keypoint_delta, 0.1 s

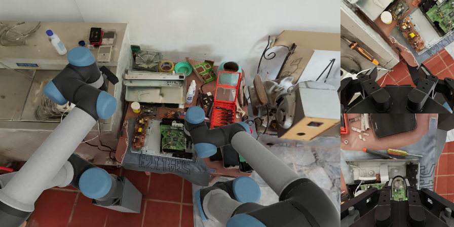R 95 958 374, 0 100 0, -17 0 -99, 22. L -293 750 472, 0 100 -1, 71 -1 -70, 85. Camera 1067, 0 87 49, 100 0 0

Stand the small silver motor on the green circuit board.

R446496528496501479503501522 L500500500
